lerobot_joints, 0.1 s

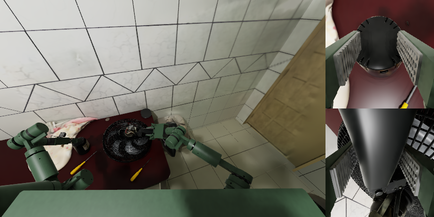R joints 134 -114 39 43 24 -39 -45, 618 113 138, 45 62 -64, -86 10 -51, 47. L joints -110 -98 53 -106 1 89 37, 545 632 136, 54 5 -84, 4 -100 -4, 43. Torso joints 270. Base. Camera 110 0 846, 74 0 -68, -1 -100 0
{"right_j1.pos": 134.2, "right_j2.pos": -114.3, "right_j3.pos": 38.8, "right_j4.pos": 43.0, "right_j5.pos": 23.5, "right_j6.pos": -38.8, "right_j7.pos": -44.7, "right_grip.pos": 55, "left_j1.pos": -110.1, "left_j2.pos": -98.1, "left_j3.pos": 52.6, "left_j4.pos": -105.8, "left_j5.pos": 1.0, "left_j6.pos": 88.9, "left_j7.pos": 37.1, "left_grip.pos": 51, "t1.pos": 270.0, "forward.pos": 0.0, "left.pos": 0.0, "turn_left.pos": 0.0}

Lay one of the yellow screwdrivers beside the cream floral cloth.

{"right_j1.pos": 134.2, "right_j2.pos": -114.3, "right_j3.pos": 38.8, "right_j4.pos": 43.0, "right_j5.pos": 23.5, "right_j6.pos": -38.8, "right_j7.pos": -44.7, "right_grip.pos": 2, "left_j1.pos": -112.0, "left_j2.pos": -96.0, "left_j3.pos": 54.0, "left_j4.pos": -105.3, "left_j5.pos": 3.8, "left_j6.pos": 96.7, "left_j7.pos": 46.6, "left_grip.pos": 53, "t1.pos": 270.0, "forward.pos": -0.1, "left.pos": 0.0, "turn_left.pos": 0.0}
